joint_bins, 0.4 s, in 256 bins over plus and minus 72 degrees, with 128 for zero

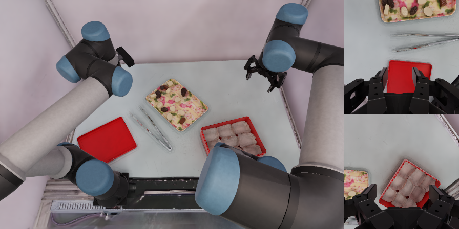R joints -205 -116 117 -89 -90 19, 326 -311 312, -3 1 -100, -69 -72 1, 85. L joints -211 -111 121 -100 -91 24, 355 246 268, 1 -2 -100, -81 -58 1, 42. Camera -189 2 960, 51 3 -86, -1 -100 -4

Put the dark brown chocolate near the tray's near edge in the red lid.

128 128 128 128 128 128 255 115 151 132 101 129 142 105
